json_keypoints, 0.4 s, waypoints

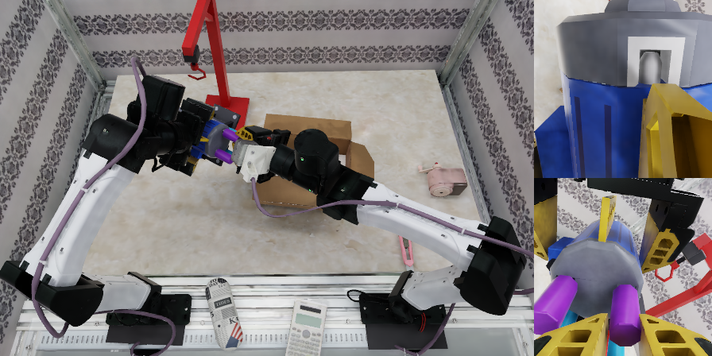R 267 68 341, 56 82 -11, 59 -31 75, 17. L 286 150 321, 56 -31 -77, 68 -36 64, 86. Camera -169 3 956, 49 2 -87, 0 -100 -2
{"right": {"points": [199.0, -29.8, 353.8, 255.7, 74.2, 327.1, 277.7, 62.7, 355.0]}, "left": {"points": [219.4, 187.2, 413.5, 322.6, 131.4, 354.7, 250.2, 169.6, 287.2]}}

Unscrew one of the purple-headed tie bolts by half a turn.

{"right": {"points": [196.4, -29.0, 353.0, 265.6, 67.1, 331.1, 262.0, 71.9, 350.2]}, "left": {"points": [219.1, 186.6, 413.1, 307.8, 137.4, 341.0, 263.0, 161.4, 299.4]}}
